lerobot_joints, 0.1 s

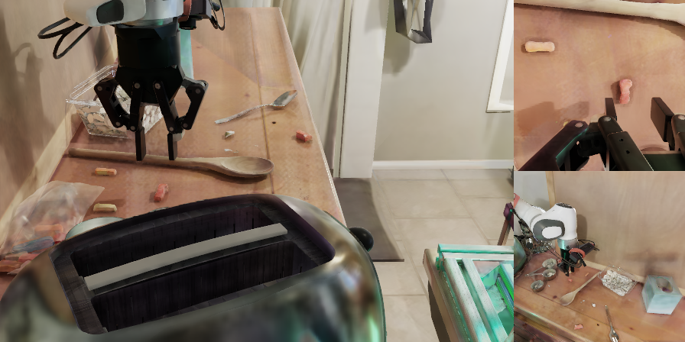R joints 5 6 -30 -131 5 134 -113, 471 -218 357, -1 1 -100, -100 9 1, 37. Camera 323 518 702, 2 -89 -45, -100 -3 0
{"j1.pos": 4.7, "j2.pos": 5.5, "j3.pos": -30.1, "j4.pos": -130.7, "j5.pos": 4.6, "j6.pos": 133.7, "j7.pos": -112.9, "grip.pos": 42}

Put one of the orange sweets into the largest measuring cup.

{"j1.pos": 4.1, "j2.pos": 9.9, "j3.pos": -29.0, "j4.pos": -133.3, "j5.pos": 7.9, "j6.pos": 140.6, "j7.pos": -115.2, "grip.pos": 41}
